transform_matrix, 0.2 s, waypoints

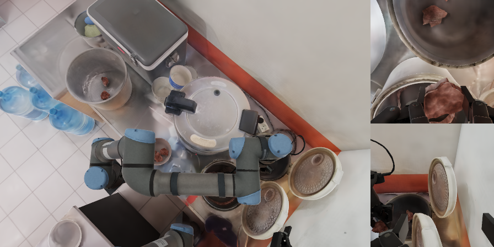R 466 -377 569, 85 -2 -53, -1 -100 2, 87. L 595 -188 297, -13 -15 -98, 6 -99 14, 44. Camera 365 30 1225, 15 15 -98, 71 -70 0
right matrix: 0.525 -0.010 0.851 0.466 0.014 -1.000 -0.021 -0.377 0.851 0.023 -0.525 0.569; gripper: 0.087
left matrix: 0.990 0.062 -0.127 0.595 0.043 -0.988 -0.152 -0.188 -0.135 0.145 -0.980 0.297; gripper: 0.044

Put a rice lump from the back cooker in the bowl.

left matrix: 0.988 -0.063 -0.144 0.569 -0.083 -0.987 -0.134 -0.169 -0.133 0.145 -0.980 0.321
